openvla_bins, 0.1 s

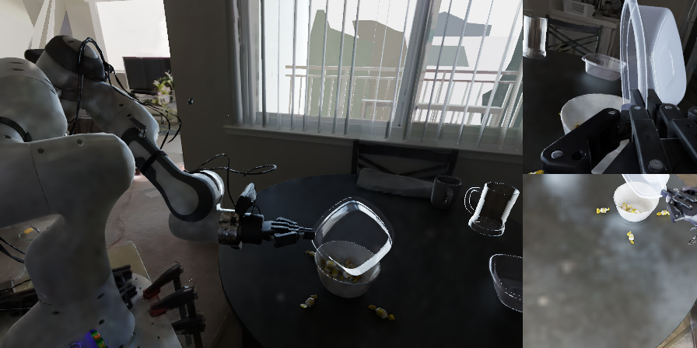R 117 146 715, 99 7 -9, -10 21 -97, 6. Camera 585, 0 -91 -41

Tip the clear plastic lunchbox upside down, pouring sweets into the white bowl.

128 129 131 119 127 128 1
